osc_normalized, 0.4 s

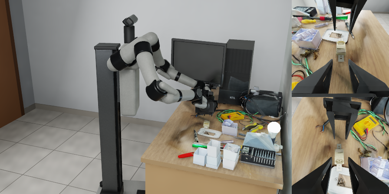R 476 25 95, 19 67 -72, 98 -16 12, 39. L 496 112 56, -12 -86 -50, -99 15 -1, 39. Base. Camera 322 -1732 829, -11 93 -34, 99 12 0

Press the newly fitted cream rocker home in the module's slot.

done
